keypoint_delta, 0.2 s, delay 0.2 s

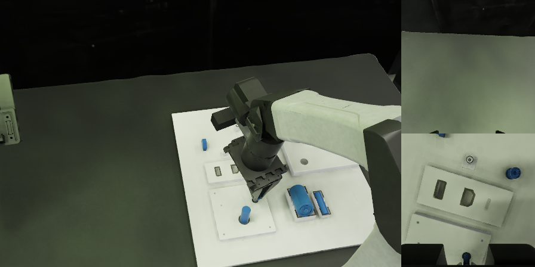R 122 672 386, -8 98 17, 89 0 45, 10. L -323 499 383, -15 72 68, 98 0 21, 73. Camera 714, 1 78 63, 100 -2 0

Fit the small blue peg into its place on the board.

R492502520522503473504504465 L500500500
